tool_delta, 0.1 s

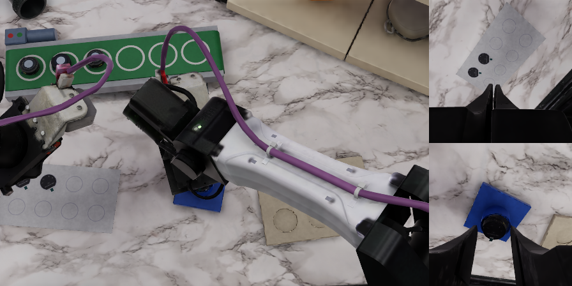R -14 802 250, -8 95 31, 96 -2 29, 43. L -235 720 234, 35 91 23, 56 0 -83, 0. Camera 853, 1 94 35, 100 -1 0

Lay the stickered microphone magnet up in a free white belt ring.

R501501501500500500501 L500500500500500500500
